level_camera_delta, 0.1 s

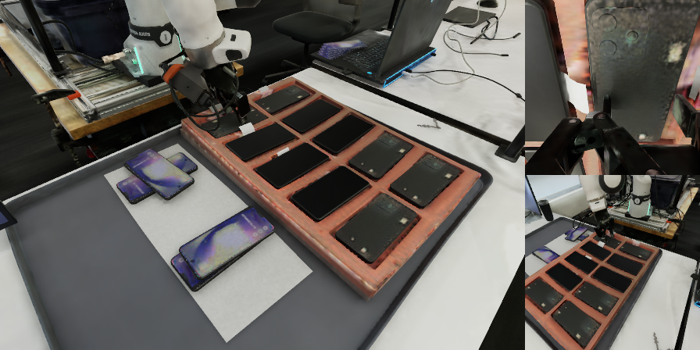R -61 415 650, 24 95 19, -65 2 76, 59. Camera 466, 1 69 72, 100 -2 0

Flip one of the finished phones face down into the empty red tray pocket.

R514474480495500508529
